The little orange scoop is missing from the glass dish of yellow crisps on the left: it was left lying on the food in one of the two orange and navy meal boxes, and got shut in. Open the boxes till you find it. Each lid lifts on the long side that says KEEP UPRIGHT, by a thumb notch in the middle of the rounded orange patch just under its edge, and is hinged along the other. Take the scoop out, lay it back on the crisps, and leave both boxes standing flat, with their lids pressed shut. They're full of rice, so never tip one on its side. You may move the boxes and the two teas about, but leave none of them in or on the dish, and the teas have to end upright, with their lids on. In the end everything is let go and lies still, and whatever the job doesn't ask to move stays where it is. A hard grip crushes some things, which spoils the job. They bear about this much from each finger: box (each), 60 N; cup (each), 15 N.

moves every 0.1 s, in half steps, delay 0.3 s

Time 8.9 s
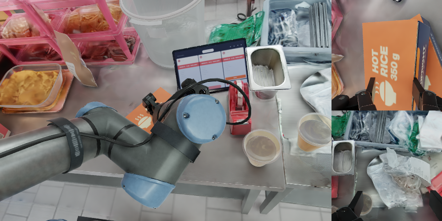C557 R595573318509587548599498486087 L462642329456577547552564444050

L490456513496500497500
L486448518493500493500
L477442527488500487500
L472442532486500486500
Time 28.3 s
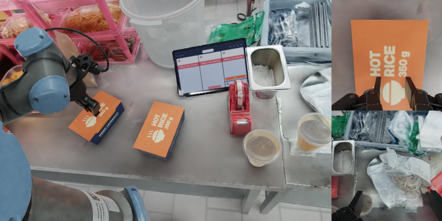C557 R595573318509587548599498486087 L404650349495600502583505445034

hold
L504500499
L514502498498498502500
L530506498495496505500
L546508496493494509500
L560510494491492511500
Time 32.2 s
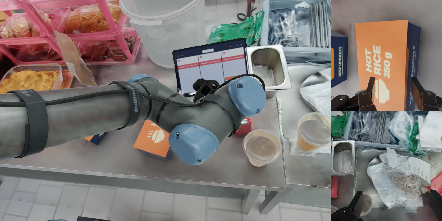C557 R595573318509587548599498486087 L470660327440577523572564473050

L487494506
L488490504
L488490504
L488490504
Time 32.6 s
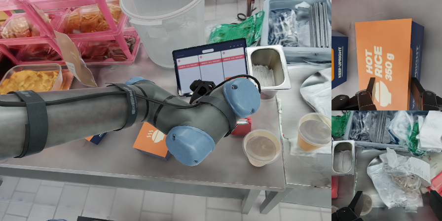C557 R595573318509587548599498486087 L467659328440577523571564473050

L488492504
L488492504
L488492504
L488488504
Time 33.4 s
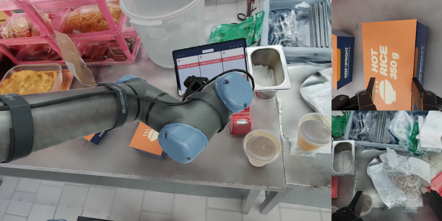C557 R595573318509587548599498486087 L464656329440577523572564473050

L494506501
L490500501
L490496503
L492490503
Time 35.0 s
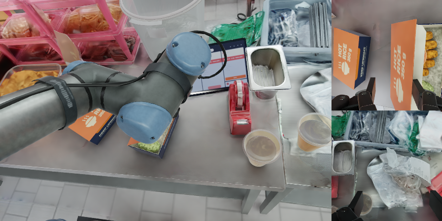C557 R595573318509587548599498486087 L451639335453586518581550469050

hold
hold
hold
L490502503497500496500
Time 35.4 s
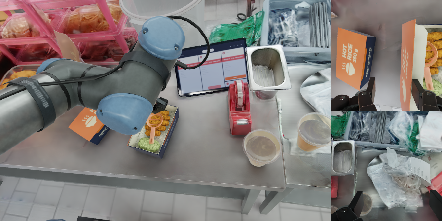C557 R595573318509587548599498486087 L449637335455588517582548469050

L467504512492498489500
L435506525487498480500
L414504534486498474500
L406502537490500471500
L417498531494502473500
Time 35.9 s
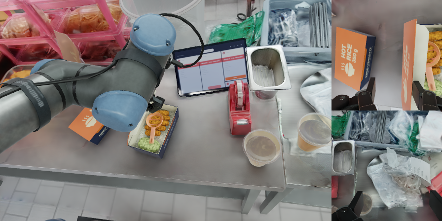C557 R595573318509587548599498486087 L444638337461591513585541467050

L440496522498502482500
L473496510501502492500
L492498503
hold
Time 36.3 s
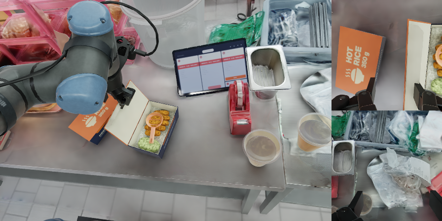C557 R595573318509587548599498486087 L429638343476597508590525465050

hold
hold
hold
L500452500
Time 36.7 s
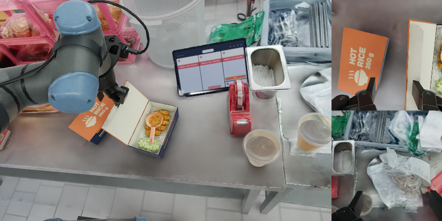C557 R595573318509587548599498486087 L428638344477597509590525465050

L500404500
L500370502
L500376500
L500422500
L500466500
hold
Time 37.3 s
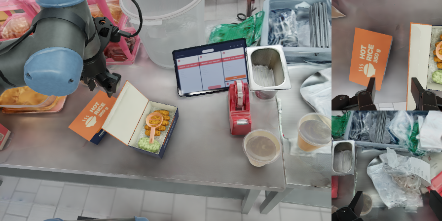C557 R595573318509587548599498486087 L428619344477597509590525465050

hold
L517510492499494494500
L555528471498484484500
L586544450497476476500
L580538453497478478500
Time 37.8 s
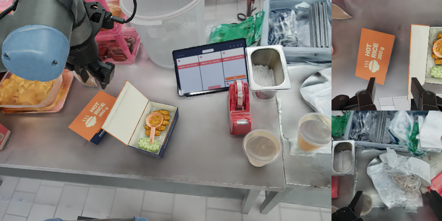C557 R595573318509587548599498486087 L430616343479597508592523467050

L543520474498488488500
L513506492
hold
hold
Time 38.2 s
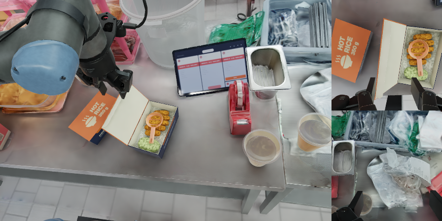C557 R595573318509587548599498486087 L441621336489599505597512477050

hold
L508520499500498498500
L529568494497492494500
L554626481494486487500
L568658465494480483500
L563650455494480483500
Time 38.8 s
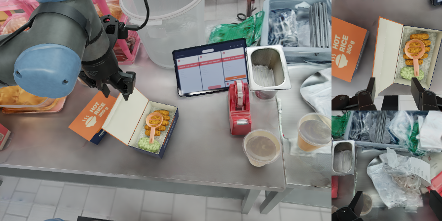C557 R595573318509587548599498486087 L444629335491600504598509480050

L545604462494486489500
L521548479495494495500
L505512493
hold
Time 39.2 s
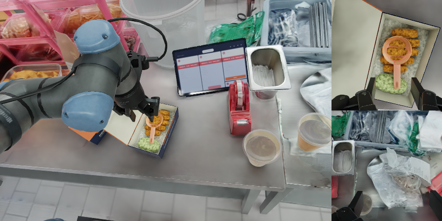C557 R595573318509587548599498486087 L454652329500600500599500490050

hold
hold
L498512500500500500481
L498524498500500500481
L498522498500500500482
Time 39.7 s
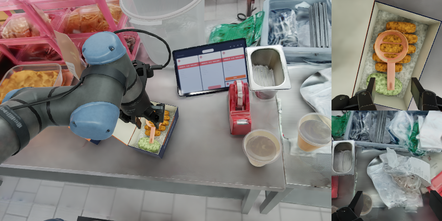C557 R595573318509587548599498486087 L455653328501600499600499490050

L498520498
L498522500
L500528498
L500526500
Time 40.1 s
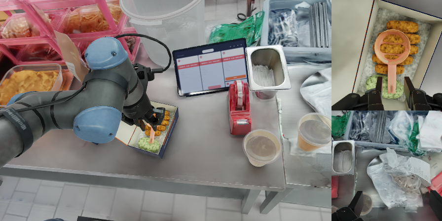C557 R595573318509587548599498486087 L454656328501600500600499491031

L500522500
L500522500
L500520500
L500520500
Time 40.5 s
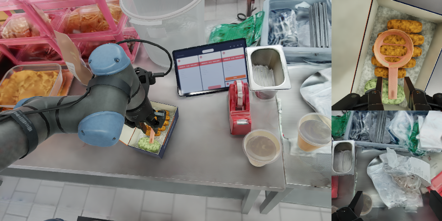C557 R595573318509587548599498486087 L454661328501600499600499491031

L500516500
L500512498
L500506498500500500469
L500502500500500500469
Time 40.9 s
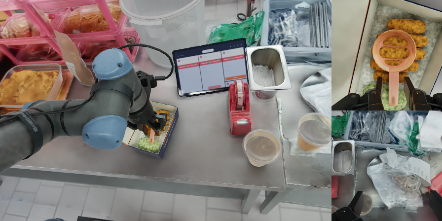C557 R595573318509587548599498486087 L454664328501600499600499491031

L500502500500500500470
L500500500500500500486
L500500500500500500487
L500500500500500500487
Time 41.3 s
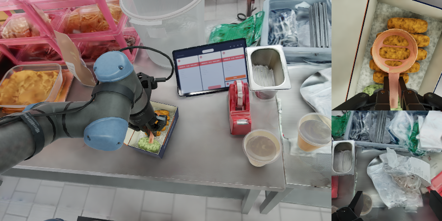C557 R595573318509587548599498486087 L454665328501600499600499491013

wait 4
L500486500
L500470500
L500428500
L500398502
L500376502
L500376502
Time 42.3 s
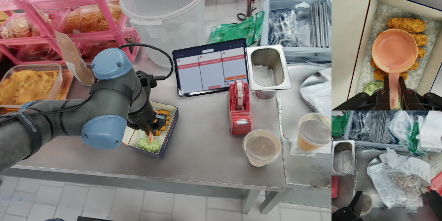C557 R595573318509587548599498486087 L454660327501600499600499491013

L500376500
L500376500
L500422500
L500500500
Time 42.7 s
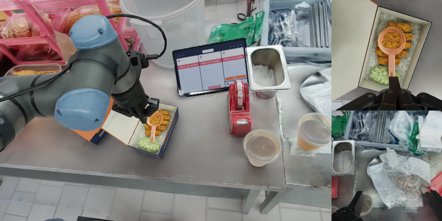C557 R595573318509587548599498486087 L454637328501600499600499490000

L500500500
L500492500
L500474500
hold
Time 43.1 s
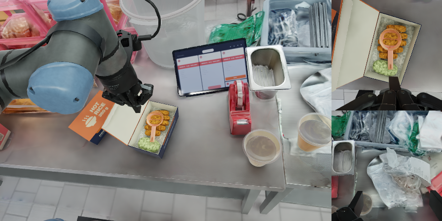C557 R595573318509587548599498486087 L454631328501600499600499490000

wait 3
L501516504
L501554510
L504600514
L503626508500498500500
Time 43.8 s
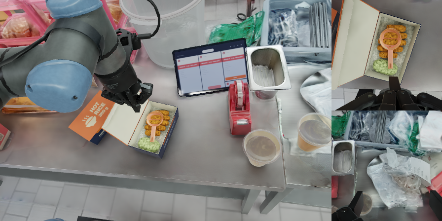C557 R595573318509587548599498486087 L454628328501600500600499491000

L502620500
L501584496
L501540496
L500510500
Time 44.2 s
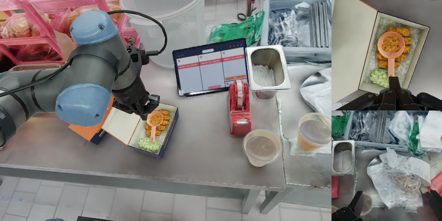C557 R595573318509587548599498486087 L455648329501600500600499491000

hold
hold
hold
L500512500500498500531
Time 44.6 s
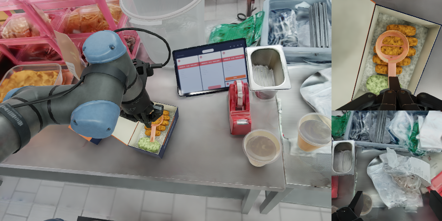C557 R595573318509587548599498486087 L455653329501600500600499491000

L502524498500498500531
L502524498500498500530
L502522498500500500516
L500524500
L500528498
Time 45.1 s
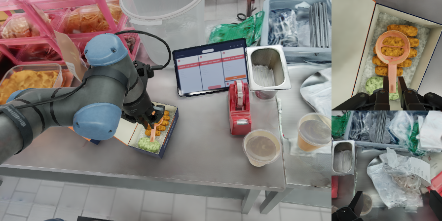C557 R595573318509587548599498486087 L455656329501600500600499492028

L500526498
L500522498
L500522500
L500522500
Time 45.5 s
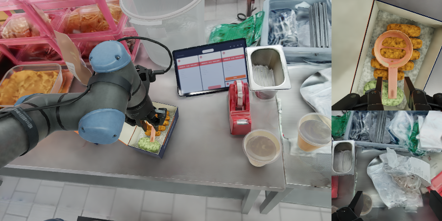C557 R595573318509587548599498486087 L455660329501600500600499492031

L500522500
L500516498
L500512498
L500506500500500500469
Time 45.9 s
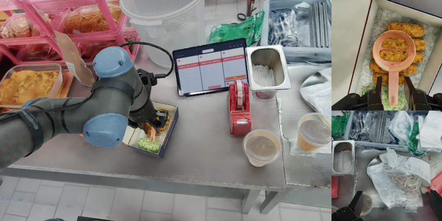C557 R595573318509587548599498486087 L455664329501600500600499492031

L500502500498500500469
L500500500498500500470
L500500500500500500486
L500500500500500500486
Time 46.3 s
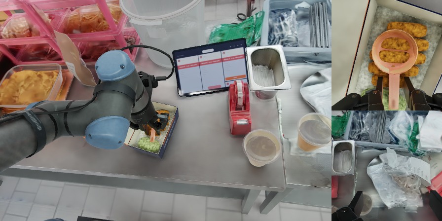C557 R595573318509587548599498486087 L455665329501600499600499492013

L500500500500500500486
hold
hold
hold
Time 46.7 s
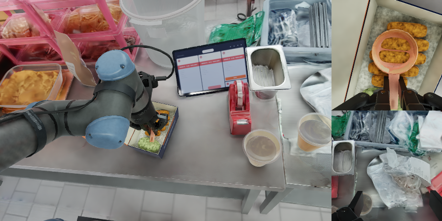C557 R595573318509587548599498486087 L455665329501600499600499492013

hold
L500486500
L500470500
L500428500
L500398500
L500374502
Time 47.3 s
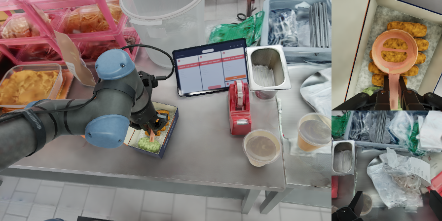C557 R595573318509587548599498486087 L455662329500600499600499492013

L500372502
L500372500
L500372500
L500372500
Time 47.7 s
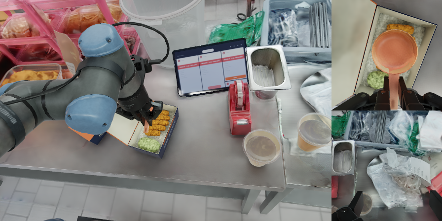C557 R595573318509587548599498486087 L455640329501600499600499492013

L500372500
L500418500
L500466500
hold
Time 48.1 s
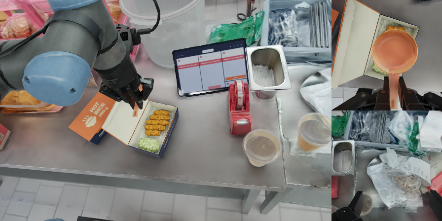C557 R595573318509587548599498486087 L455620329501600499600499492013

hold
L492496515500498500490
L465482557500488500490
L423464619500476500490
L368454673500464500490
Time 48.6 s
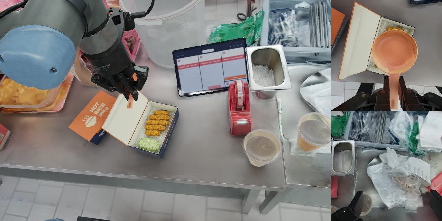C557 R595573318509587548599498486087 L455615329501600499600499492013

L309454705500454500490
L248460713500448500490
L324478634500466500490
L292490619500464500490
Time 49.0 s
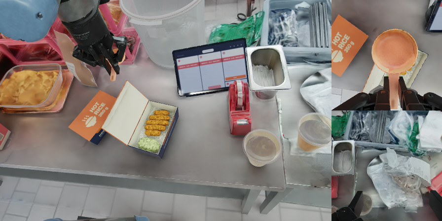C557 R595573318509587548599498486087 L434608357501600500599499513013

L236500610500458500490
L262500594500462500490
L266512560498466500490
L245518538500464500490
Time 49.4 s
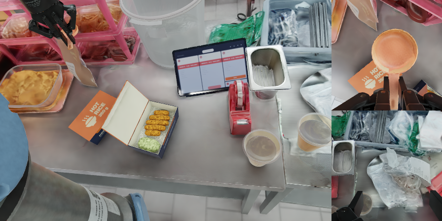C557 R595573318509587548599498486087 L390605384500600500592499539013

L272518530500468500490
L313522503500476500490
L337522491500480500490
L335522488500478500490
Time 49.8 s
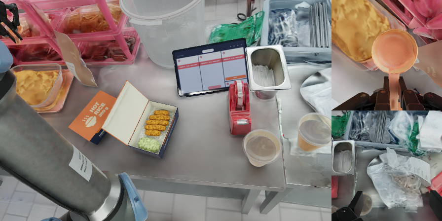C557 R595573318509587548599498486087 L345608393500600500581500559013

L430512493500490498490
L484502498
hold
hold
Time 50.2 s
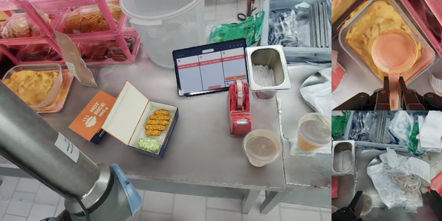C557 R595573318509587548599498486087 L322611391500600500574500567013

hold
L496526503
L491590509
L491668511
L499712504
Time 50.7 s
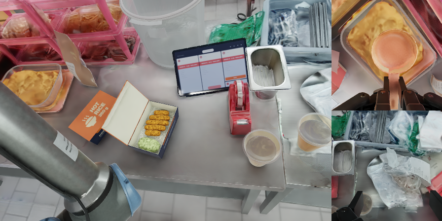C557 R595573318509587548599498486087 L322611391501600500574499567013

L507702493
L511644488
L507568493
L504518497
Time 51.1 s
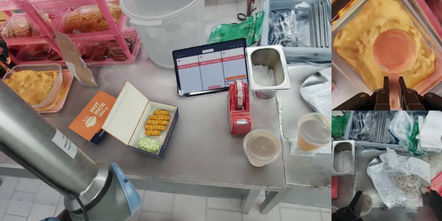C557 R595573318509587548599498486087 L321645392501600500574499567013

hold
hold
hold
L500512500
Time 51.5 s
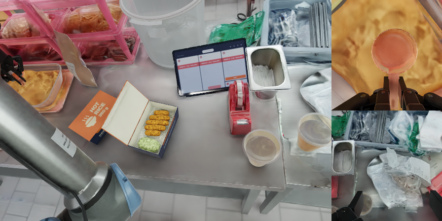C557 R595573318509587548599498486087 L322653391501600500574499567013

L500524500
L500522500
L502522500
L500524500
L500522500
L500522500
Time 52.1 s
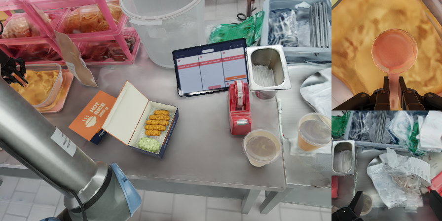C557 R595573318509587548599498486087 L322657391501600500574499567014

L502524500
L502528500
L500524500
L500520500
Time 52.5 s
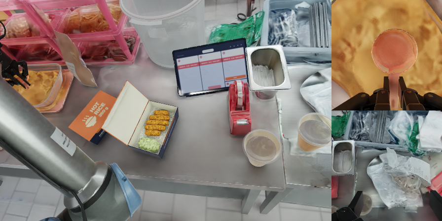C557 R595573318509587548599498486087 L322661391501600500574499567014

L500518500
L502510500500500500516
L502504500500500500516
L500502500500500500516
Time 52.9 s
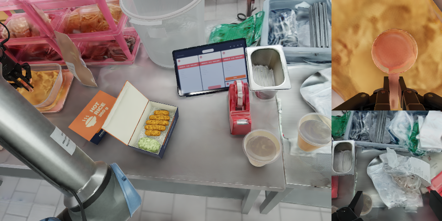C557 R595573318509587548599498486087 L322665391501600500574499567014

L500500500500500500508
hold
hold
hold
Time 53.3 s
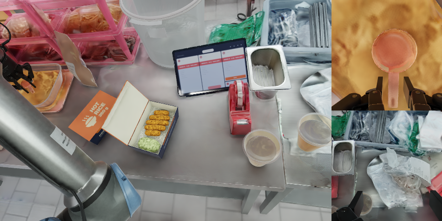C557 R595573318509587548599498486087 L322665391501600500574499567029

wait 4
L500482500500500500510
L500464500500500500510
L498420502500500502520
L498392502500500502511
L529392474500500502510
L559412446
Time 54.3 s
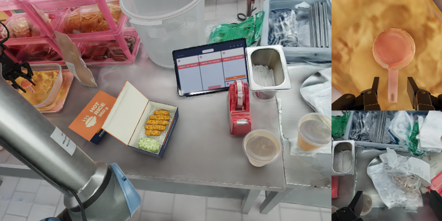C557 R595573318509587548599498486087 L322660391501600500574499567040

L583424426
L581424429
L552452455
L522478481
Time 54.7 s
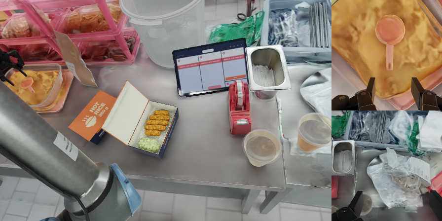C557 R595573318509587548599498486087 L330642383501600500574500567050

hold
hold
hold
L524500497500502498500
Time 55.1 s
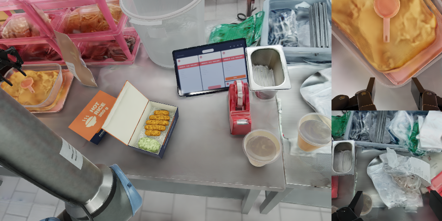C557 R595573318509587548599498486087 L337636378500600500574500567050

L591502484499510492500
L678504460498520482500
L751506430497528474500
L785514399496532470500
L786522375494532471500
L756526363495530474500
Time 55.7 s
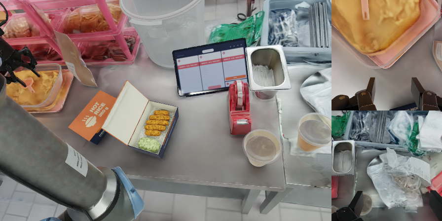C557 R595573318509587548599498486087 L364637371510599498580493559050

L701526376493524479500
L628518412496514486500
L555510460497506494500
L513502490
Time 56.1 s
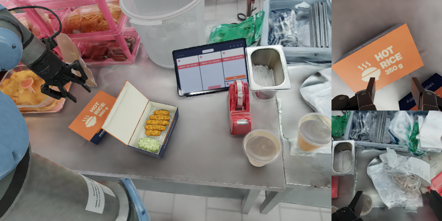C557 R595573318509587548599498486087 L411641348525596491588481544050

hold
hold
hold
L537498491
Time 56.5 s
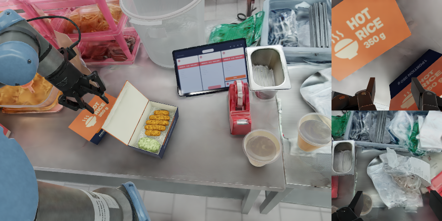C557 R595573318509587548599498486087 L418642343528595489589479542050

L616496464
L683496431
L664498428
L585500456
L522500487
hold
